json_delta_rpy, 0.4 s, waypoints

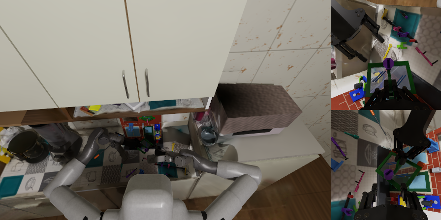R 405 30 227, 46 70 -55, 75 3 66, 47. L 449 103 218, 9 -77 -64, -31 59 -75, 7. Camera -78 -32 1231, 63 -2 -77, -1 -100 2

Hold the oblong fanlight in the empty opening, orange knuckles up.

{"right": {"position": {"x": 16.0, "y": 25.1, "z": -20.1}, "rotation": {"roll": -0.1, "pitch": 0.1, "yaw": 0.1}, "grip": 0.66}, "left": {"position": {"x": -0.2, "y": -0.3, "z": 0.2}, "grip": 0.00}}
